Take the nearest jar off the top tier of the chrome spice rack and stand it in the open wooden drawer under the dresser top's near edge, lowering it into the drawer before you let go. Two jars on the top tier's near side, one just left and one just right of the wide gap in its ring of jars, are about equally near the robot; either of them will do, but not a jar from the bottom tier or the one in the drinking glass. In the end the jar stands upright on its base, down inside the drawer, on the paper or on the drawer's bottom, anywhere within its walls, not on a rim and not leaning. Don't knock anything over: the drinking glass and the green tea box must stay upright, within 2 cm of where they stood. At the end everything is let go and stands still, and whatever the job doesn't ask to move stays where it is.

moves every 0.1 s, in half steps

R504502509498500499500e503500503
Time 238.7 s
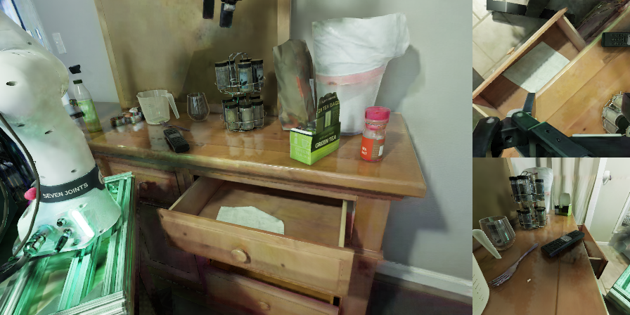C527 R489501393478597512459479589088e387434363

R517506535491504496500e512496514
R534514578483506490500e526494528
R548524630475510482500e542490543
R554534680471512476500e556490558
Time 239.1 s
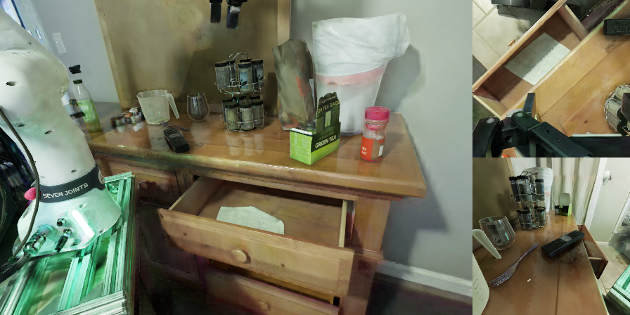C527 R492503405484598507461487591088e390433366

R546542721470512473500e567492569
R532548752476512469500e575494576
R505550771486510469500e575498576
R478550776495508472500e574502572
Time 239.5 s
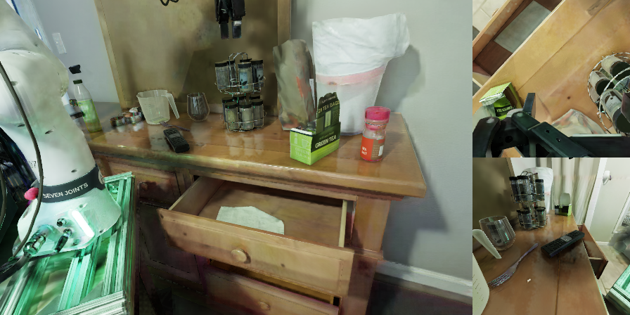C527 R494512444500600497464503593088e397432376

R452544764505508478500e568506565
R439536737510508483500e560508557
R439524691514506488500e551508547
R459512630511506493500e539506531
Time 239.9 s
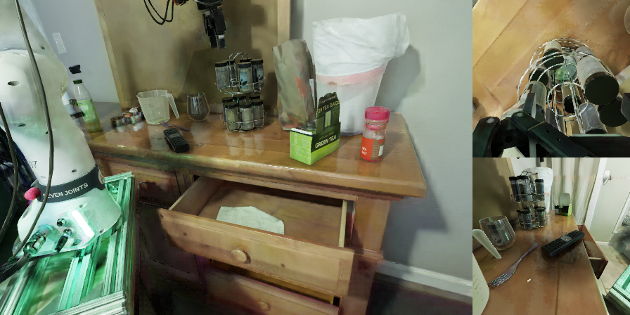C527 R482519478508600502466501594088e404433384

R485500570505504497500e528504520
R506494531
R514492513
R516492506
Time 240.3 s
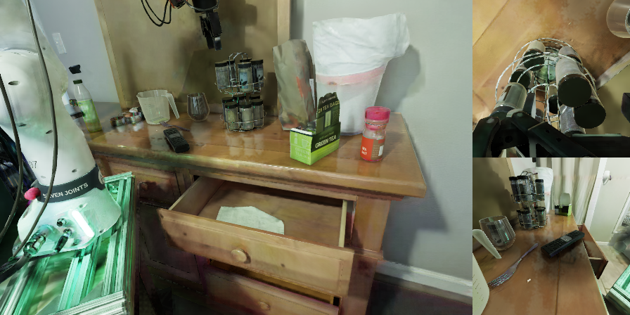C527 R480519484509600504467499594088e406433385

R514492505
R512492505
R507492504
R505496503
